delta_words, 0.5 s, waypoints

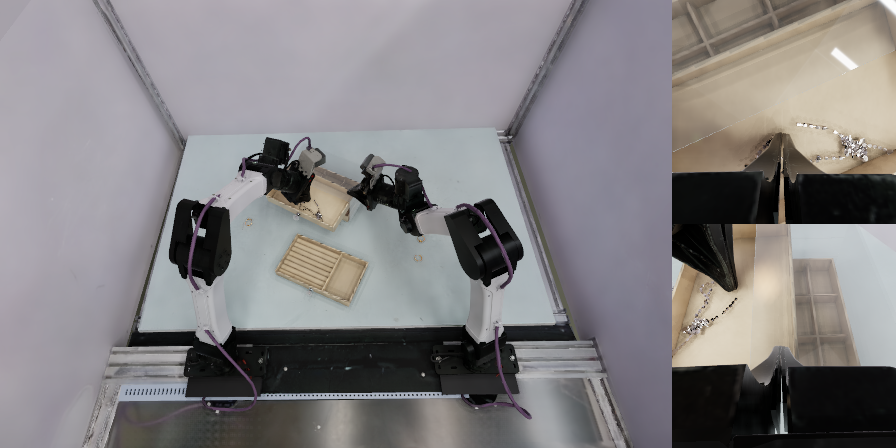R 16 850 615, -85 18 50, 50 -3 87, 0. L -109 882 620, 56 74 37, 61 -8 -79, 0. Camera 972, -3 86 51, 100 3 0

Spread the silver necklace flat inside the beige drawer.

R down 9 near 3 tipnear 1 ccw 1 L left 21 up 17 away 31 tipaway 6 ccw 3 tipleft 2
